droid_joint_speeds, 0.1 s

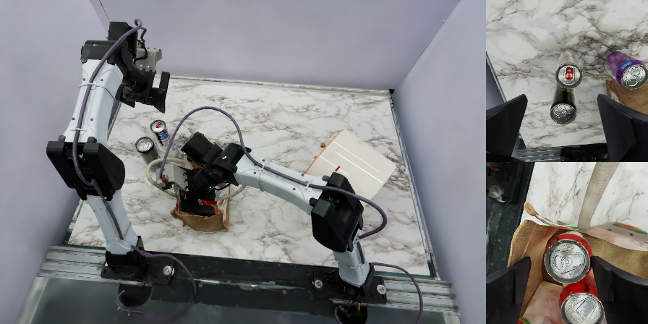R joints 61 120 103 -44 -32 -37, 173 158 123, -28 61 -74, 94 31 -10, 78. L joints 3 115 125 -75 5 9, 434 321 225, 41 -6 -91, -13 -99 0, 90. Camera -83 5 855, 48 2 -88, 8 -100 2

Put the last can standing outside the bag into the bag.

[0.01, -0.19, 0.14, -0.11, 0.13, 0.32, 0.13, 0.00, 0.00, 0.00, 0.00, 0.00, 0.00, 0.00]
